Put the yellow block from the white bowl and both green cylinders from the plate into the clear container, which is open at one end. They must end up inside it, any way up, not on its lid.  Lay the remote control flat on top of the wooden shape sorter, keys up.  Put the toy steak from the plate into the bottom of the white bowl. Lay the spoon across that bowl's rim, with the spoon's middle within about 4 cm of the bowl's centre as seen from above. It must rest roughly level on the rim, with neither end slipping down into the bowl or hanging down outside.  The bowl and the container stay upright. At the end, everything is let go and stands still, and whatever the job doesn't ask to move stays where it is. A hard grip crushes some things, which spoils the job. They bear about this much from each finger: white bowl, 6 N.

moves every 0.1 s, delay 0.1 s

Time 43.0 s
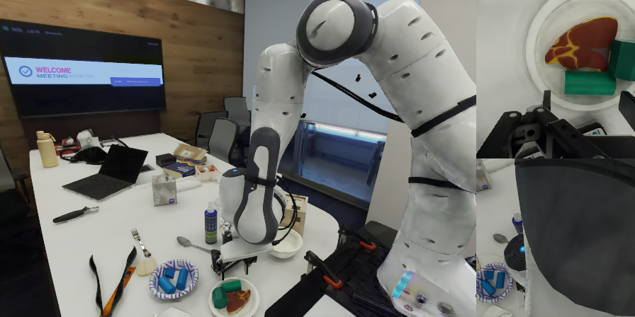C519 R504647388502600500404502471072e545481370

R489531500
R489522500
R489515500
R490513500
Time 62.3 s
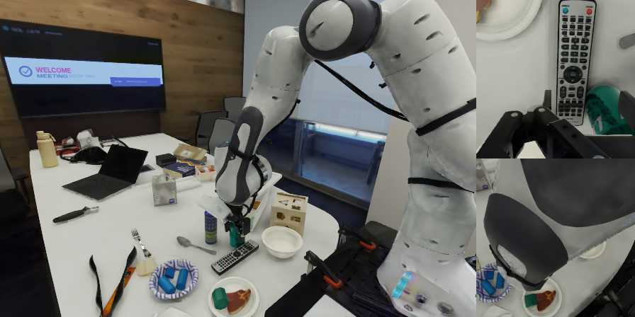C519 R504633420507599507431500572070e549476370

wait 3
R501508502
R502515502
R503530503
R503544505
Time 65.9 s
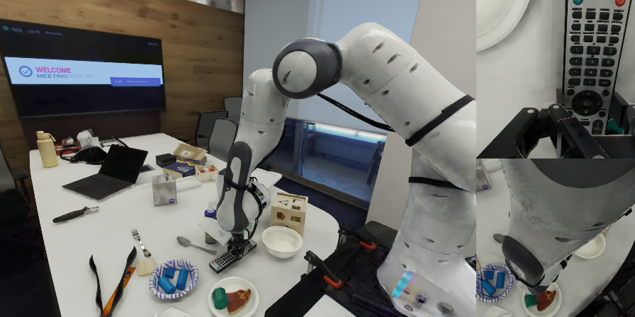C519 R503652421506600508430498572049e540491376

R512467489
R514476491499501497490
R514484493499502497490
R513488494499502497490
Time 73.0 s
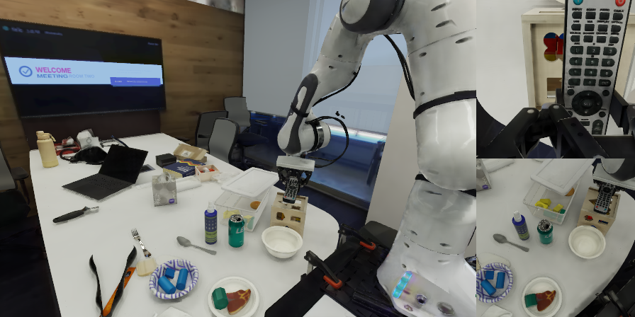C519 R563610470504599512406499535049e583461389

R496501497
R497500498
R498500499
hold
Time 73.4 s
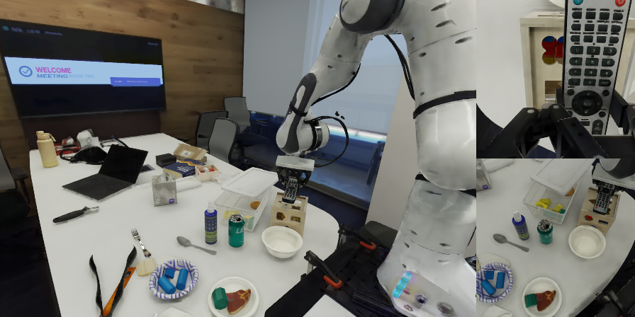C519 R563611469503599510406499533049e583461389

hold
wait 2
R501507500500500499490
R501515500
R501521500500500498490
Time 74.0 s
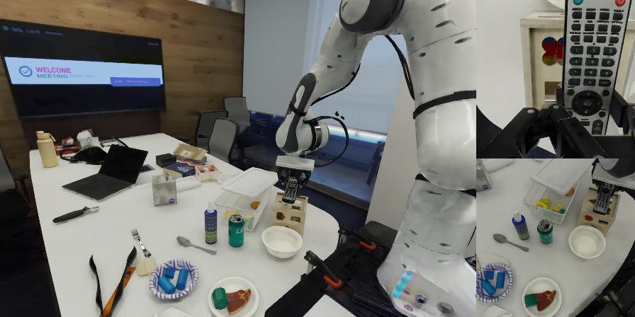C519 R563611469503600509406500533049e582461390

R500525502
R499524504
R499522506
R499515506503500500490
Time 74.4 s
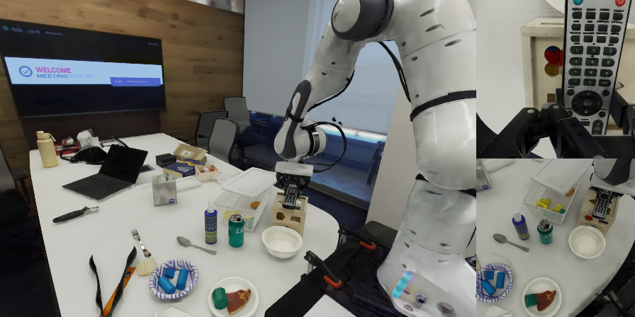C519 R563618468505600507406502533049e580464393

R500508507503500500490
R499502506503500500516
R499500506503500500516
R500500504503500500516
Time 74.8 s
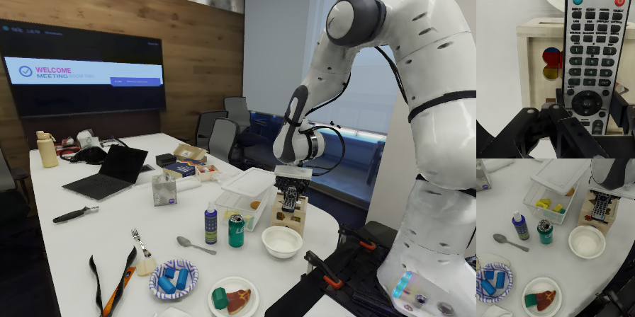C519 R563620468505600507406503533052e578467395

R500500503503500500509
R501501502
hold
R502501499
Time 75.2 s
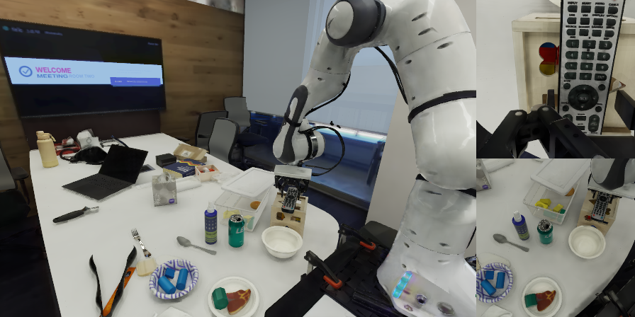C519 R562620470505599509406502533065e578467395

R502501498
R501500498
R501499497
R500499498
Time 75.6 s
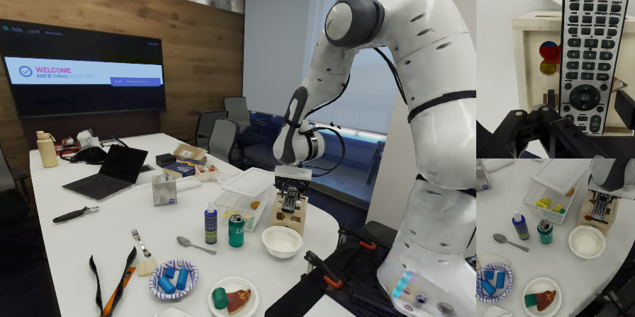C519 R563621470505599509406502533064e577467396

R500489498
R500480499
R497466495500499500500
R493455488499497500500
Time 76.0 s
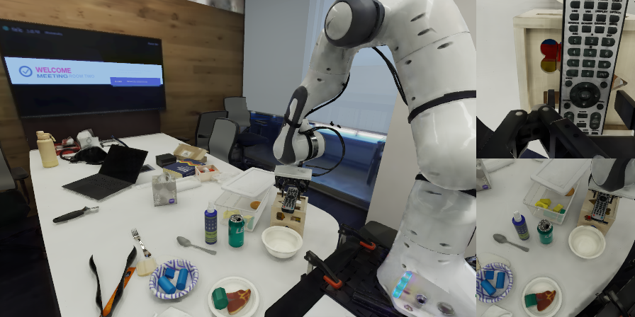C519 R563619471506599511405502533064e577466394

R487453475497491500500
R482455465496487500500
R479464457495482499500
R479472453495478498500
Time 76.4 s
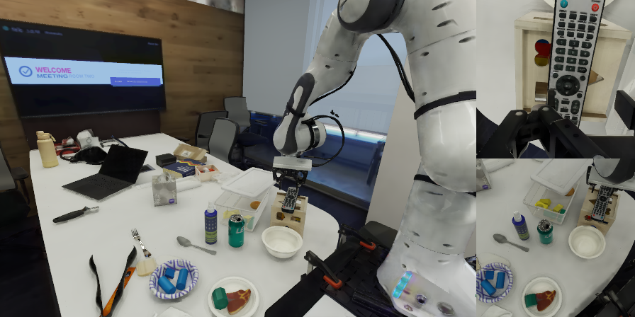C519 R558609467504599512403502524064e581460386

R479480452495475498512
R479486452495474497512
R479490453495473497510
R479493454496472497500
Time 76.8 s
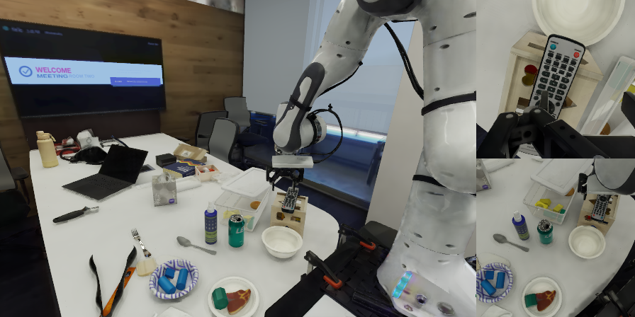C519 R549605453504599510400504498076e584455379

R479495456496472498500
R479497457496472498500
R479499458497472498500
R479501460497472498500
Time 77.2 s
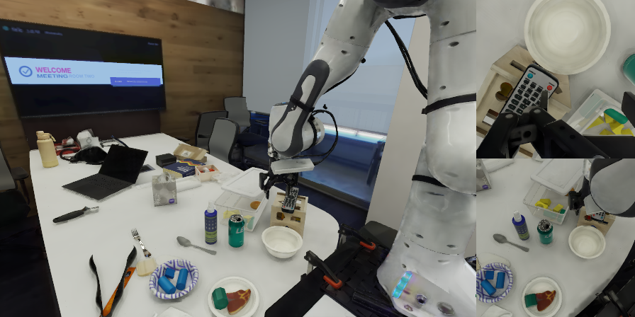C519 R542606441503600507403505475076e585454376

R478503461498472499500
R478505462498472499500
R478507463499472499500
R478509463499471499500
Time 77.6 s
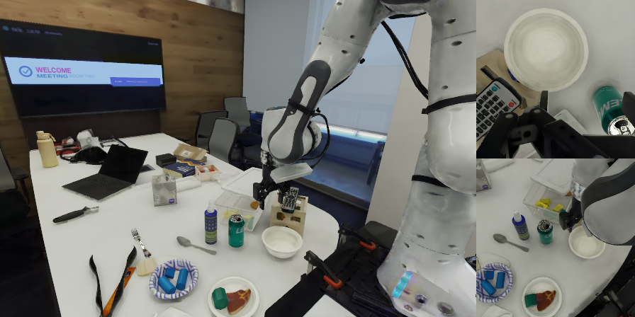C519 R534608427503600505415505448076e583454373

R478512464499471499500
R478515465499471500500
R478518467499472500500
R478520467498472499500
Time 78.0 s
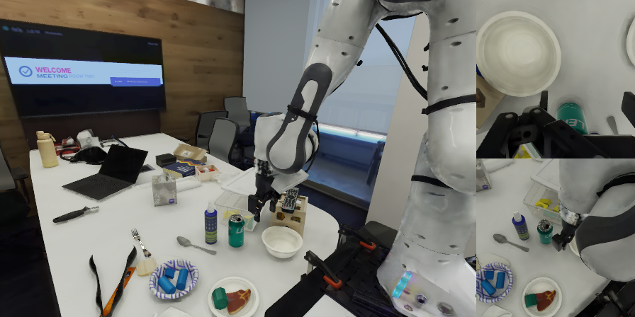C519 R528611416502600504429505429076e580454372

R477521468498472499500
R476522468499472499500
R475523469499472500500
R474525469499472500500
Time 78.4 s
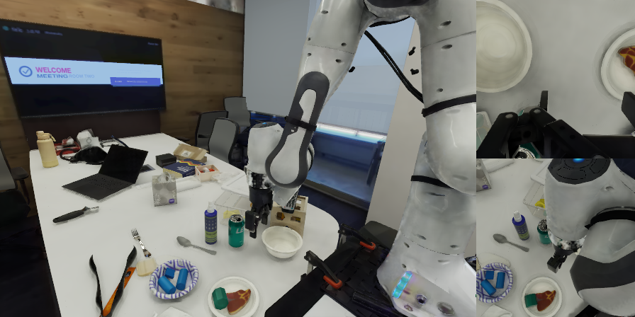C519 R522618403502600503453503412076e573458372

R473526470499471500500
R473527471499471500500
R472528472499472500500
R472529472499472500500
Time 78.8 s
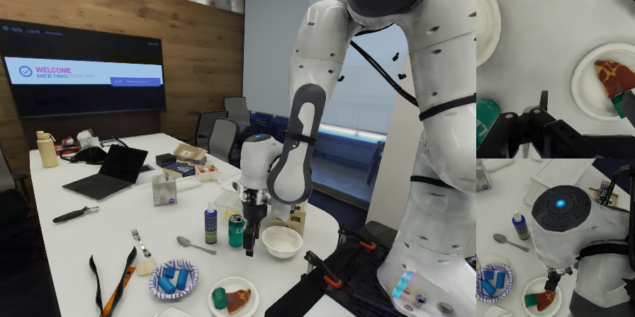C519 R517624393501600502475503403076e567461373

R472530472499472500500
R474528475499474500500
R478524481499479501500
R480521486499482501500
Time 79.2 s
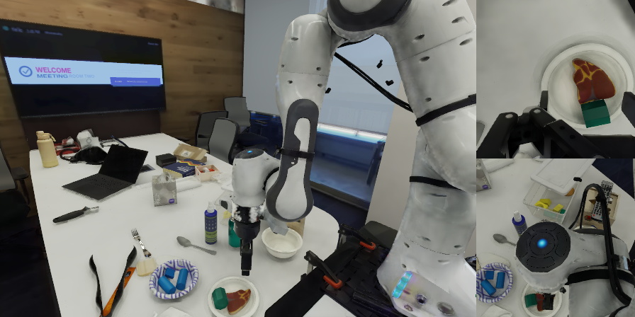C519 R511632382501600501502501400076e558467372

R482517489499485501500
R483515491499486501500
R484513492499488501500
R485511494500489501500
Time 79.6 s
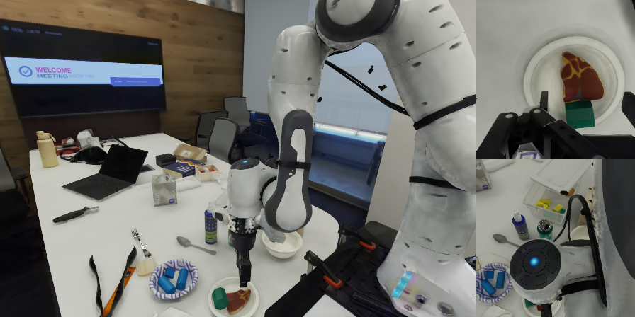C519 R509636379501600500513500401076e554471372

R487508496500491501500
R488507497500492501500
R488507497500492501500
R488507497500492501500
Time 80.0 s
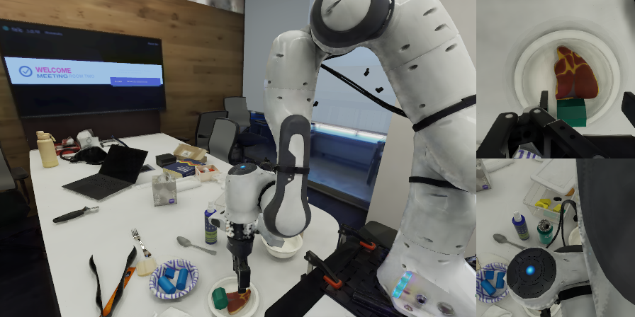C519 R507638376500600500519500402076e552473372

R488508497500492501500
R489506499500494500500
R490505501500495500500
R491503502500496500500
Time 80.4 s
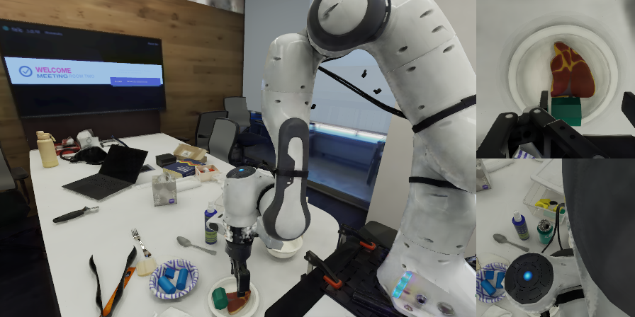C519 R506640375500600500523500403076e550474371

R492502503500497501500
R493501502500497500500
R493501502500497500500
R494501502
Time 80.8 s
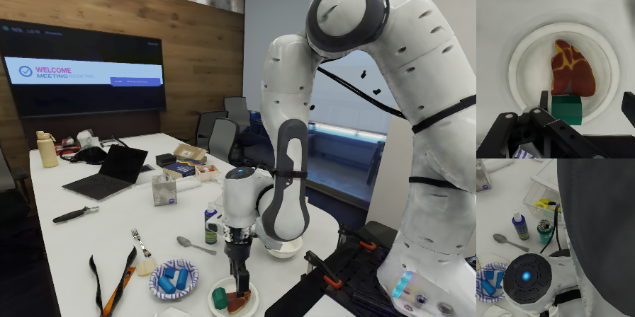C519 R506640375500600500525500403076e550475371

R497501502
R499501502
R501501502
R502500501
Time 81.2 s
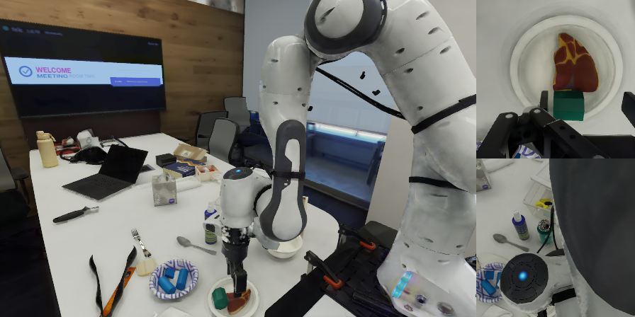C519 R504641375500600500527500404076e549475372

R502499501
hold
hold
hold
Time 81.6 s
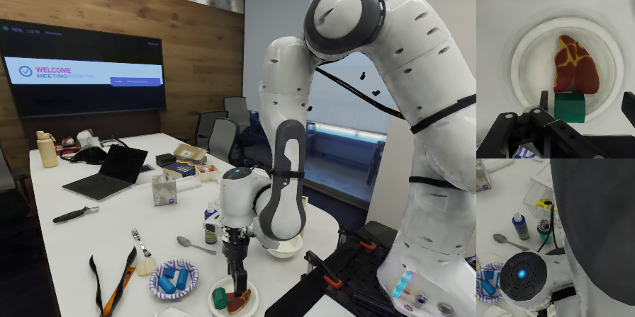C519 R504641375500600500526500404076e549476373

R500514500500498500500
R501529501500496501500
R500531501500496501500
R498538502
R496541501
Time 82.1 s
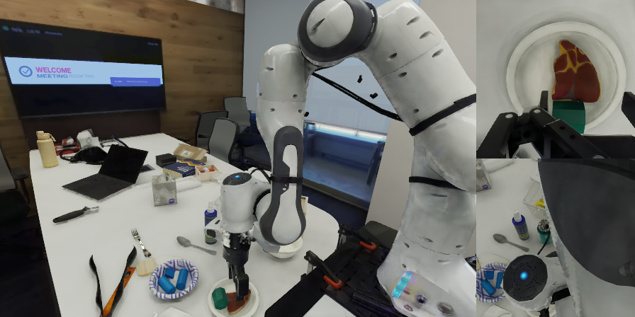C519 R506647375502600499529498404076e546481373

R495538501
R494534501
R494523501
R494514502502500503500
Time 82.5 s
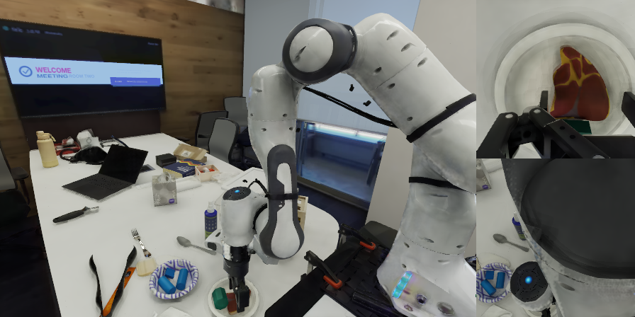C519 R506656375502600498530498405076e541488374

R494506502502501503500
R494502502502501503500
R495501502501501503500
R496501501501501502500
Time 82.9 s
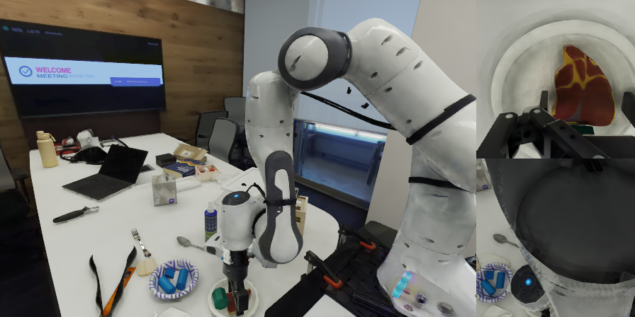C519 R505658375501600499531499405076e539490373

R498501501
hold
R499501499500502501460
R500501499500502501460
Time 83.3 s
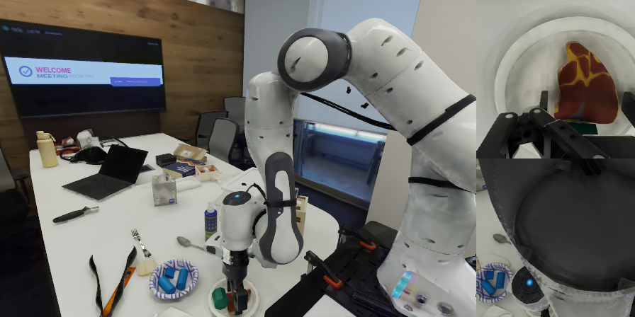C519 R504658375500600500531500405074e539491372

R500501500500501500460
R501500500500501500460
R501500500500501499460
R501500500500501499460
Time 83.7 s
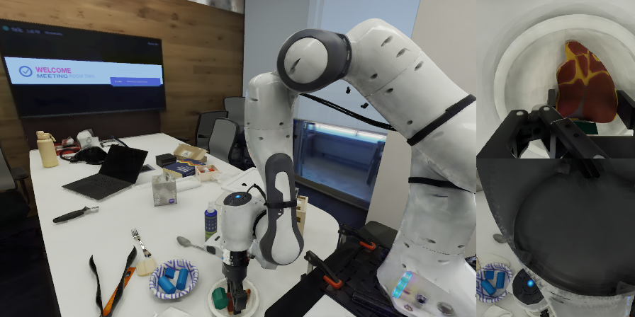C519 R504658376499600500530500405063e539491372

hold
hold
hold
hold
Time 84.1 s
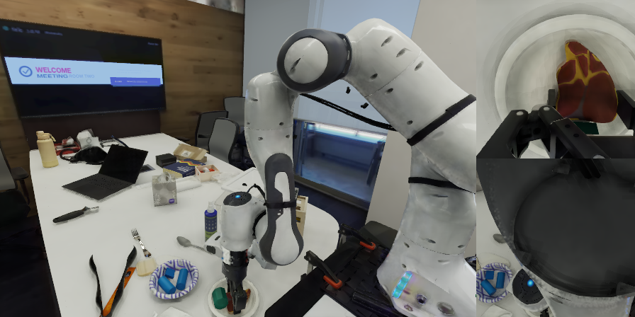C519 R504658376499600500529500404063e539491372

R504494500
R507487500
R512475501
R517462502
R518458503
R517457504
R514466503
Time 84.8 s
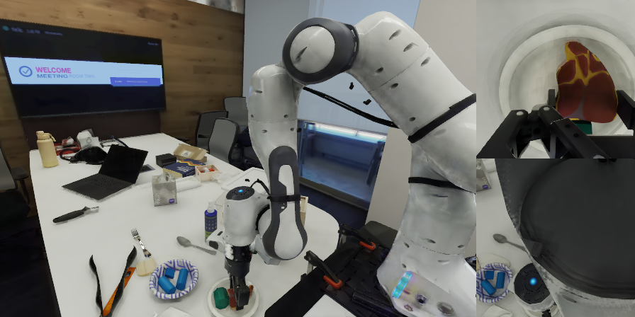C519 R506653376500600500528500404063e541486372

R511475501
R509483500
R507488499
R506490500
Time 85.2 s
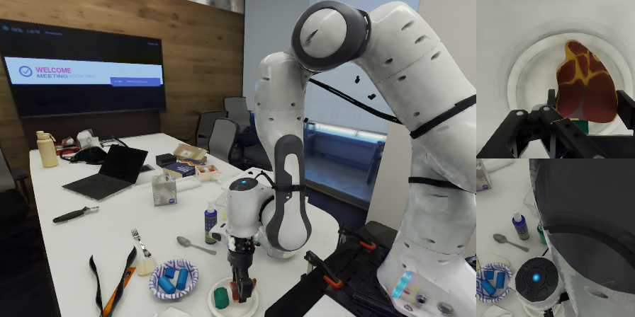C519 R508648376500600501527501404063e545481371

R505490500
R504490501
R503491501
R502494501
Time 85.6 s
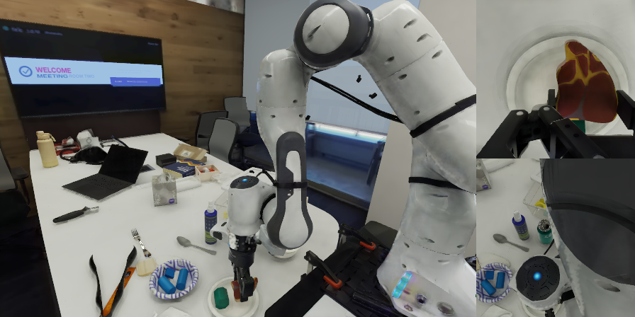C519 R509646376500600500528500404063e546480372

R501498500
hold
R499502499
R499503499
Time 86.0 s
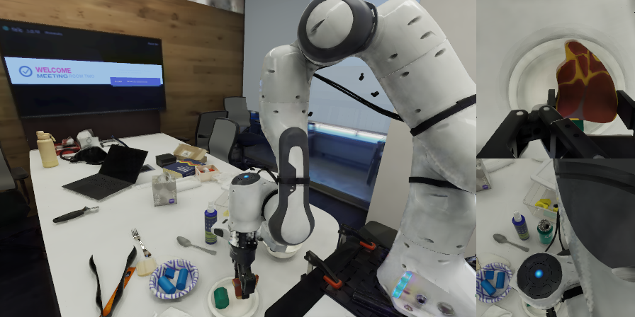C519 R510645376500600500530500404063e547478373

R499503500
R499503500
R499503500
R499503500
R499503500
R499503500
R499503500
R499502500
R498502501
R497501501
R497501501
R497500501
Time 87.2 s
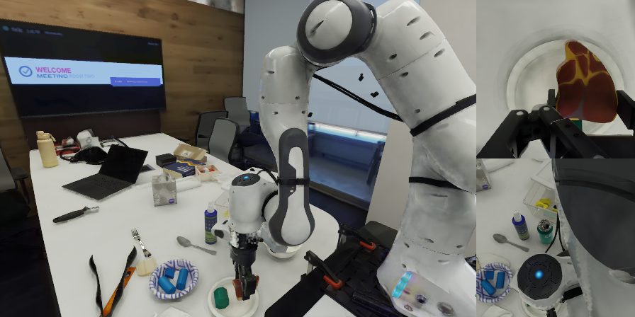C519 R510645376501600500530499405063e547479373

hold
hold
hold
hold
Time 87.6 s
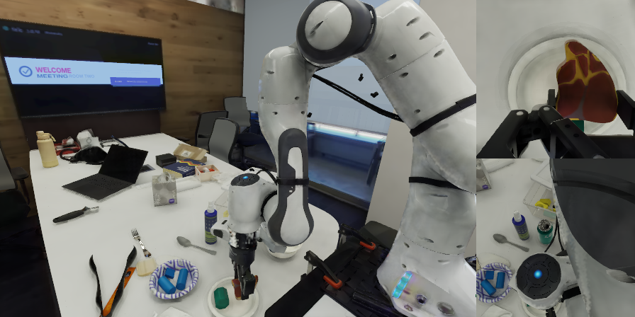C519 R509645377500600500530500404063e547479373

hold
R505498507
R511495515500500501490
R518491526500501502490
R524486534
R529482538499500503490
R531478539499500504490
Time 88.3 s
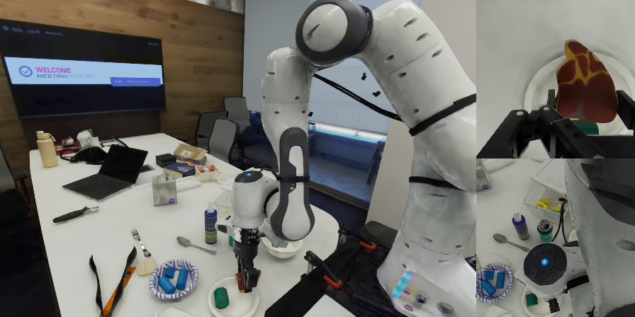C519 R513645384501600501528501404063e549478376

R532476538499500504490
R532476536499500504490
R530476534499500504490
R530478535499500504490
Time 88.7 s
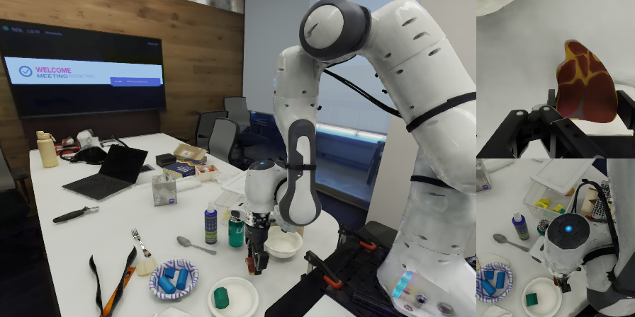C519 R522642399499600501527501404063e557475386

R530479535499500504490
R529481534499500504490
R528484533499500504490
R528486533499500504490
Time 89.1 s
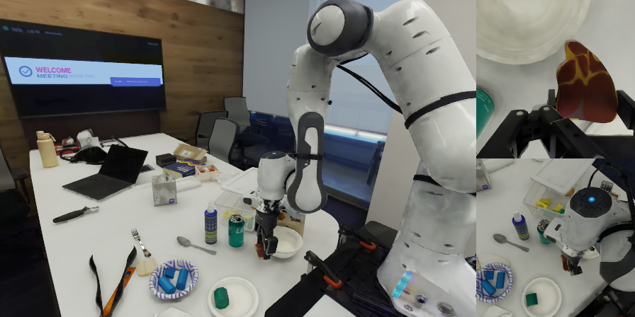C519 R529639410497600501526502403063e564473393

R528488532499500504490
R526491531499500504490
R522493529500499503490
R517495525
